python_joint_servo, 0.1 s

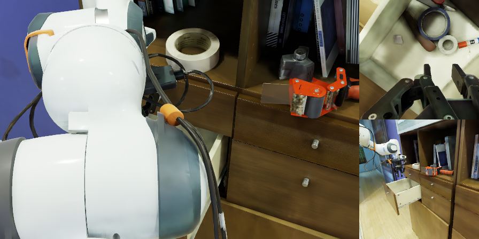R joints 21 7 3 -109 -6 111 -9, 530 206 295, -4 -11 -99, -60 80 -7, 31. Camera -158 -144 1062, 68 24 -70, 34 -94 0
arm.servo_j([0.358, 0.120, 0.051, -1.895, -0.105, 1.941, -0.165])
arm.gripper.move(0.031)

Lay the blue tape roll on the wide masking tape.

arm.servo_j([0.391, 0.168, 0.065, -1.898, -0.163, 1.870, -0.098])
